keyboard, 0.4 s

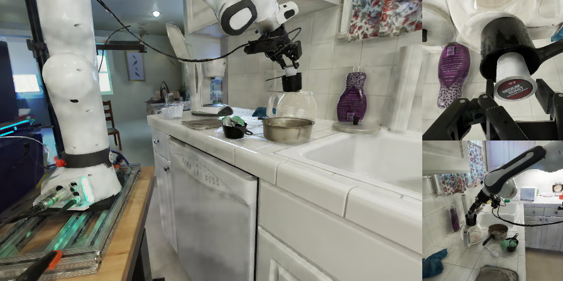R 301 -42 858, 56 72 41, -58 -2 82, 47. Camera 197, -1 27 96, 100 3 0

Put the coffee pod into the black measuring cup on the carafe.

> d3 f11 w2 x39
